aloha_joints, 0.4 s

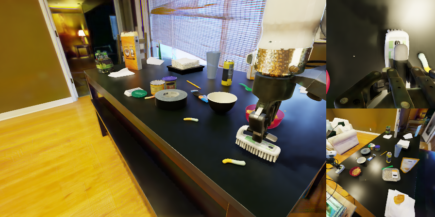R joints 10 6 6 -169 -25 175 39, 283 121 68, -1 -1 -100, -5 100 -1, 17. Camera 169 512 327, 71 -53 -45, -62 -78 -6
[0.182, 0.106, 0.105, -2.952, -0.435, 3.050, 0.677, 0.20]

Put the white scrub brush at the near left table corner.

[0.266, 0.177, 0.004, -2.923, -0.514, 3.111, 0.745, 0.00]
